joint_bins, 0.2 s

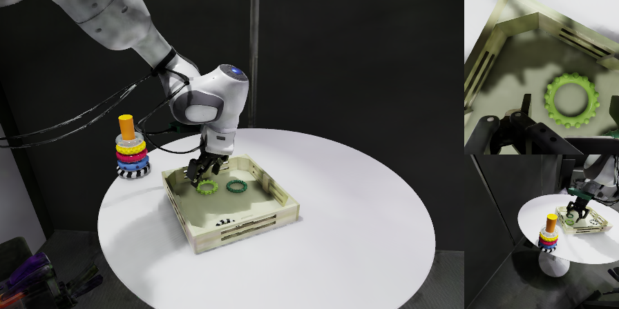R joints 13 41 -8 -101 37 136 62, 637 119 40, -4 32 -95, 99 13 0, 83. Camera 183 -484 522, 60 64 -47, 73 -68 0

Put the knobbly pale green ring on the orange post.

127 129 128 129 128 126 128 241
